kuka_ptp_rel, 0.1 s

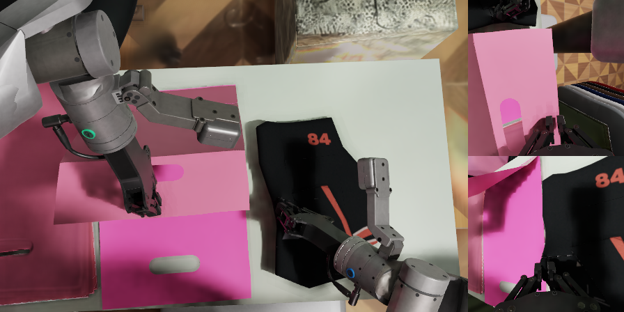R joints 28 62 -84 -132 101 -10 -33, 279 -27 81, 50 58 -64, 9 -77 -63, 9. L joints -134 42 134 -108 -65 49 -78, 257 152 273, -44 -21 -87, -88 -8 47, 7. Camera 166 52 985, 21 0 -98, 1 -100 0

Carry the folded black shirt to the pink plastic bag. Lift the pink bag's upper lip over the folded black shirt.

R: PTP_REL {A1 0.02, A2 0.05, A3 0.06, A4 -0.02, A5 0.11, A6 0.02, A7 0.00}
R: GRIP(0.0)
L: PTP_REL {A1 -0.42, A2 -0.64, A3 0.71, A4 0.69, A5 -0.22, A6 -0.62, A7 -0.46}
L: GRIP(0.0)
